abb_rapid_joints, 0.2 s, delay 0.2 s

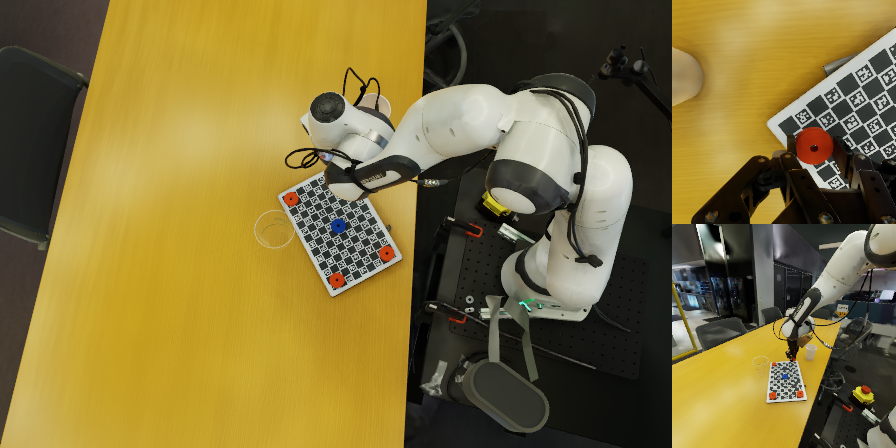R joints -3 19 -8 -128 -2 146 -17, 523 -116 65, -6 -5 -100, -11 99 -5, 36. Camera 370 421 1404, 8 -29 -95, -96 -29 0
MoveAbsJ [-3.3,19.1,-8.1,-128.2,-1.7,145.6,-16.6], vmax, fine, tool0;
g_MoveTo 36.2;

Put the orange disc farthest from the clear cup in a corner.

MoveAbsJ [-4.7,23.3,-7.6,-127.8,-1.4,149.5,-18.8], vmax, fine, tool0;
g_MoveTo 0.0;
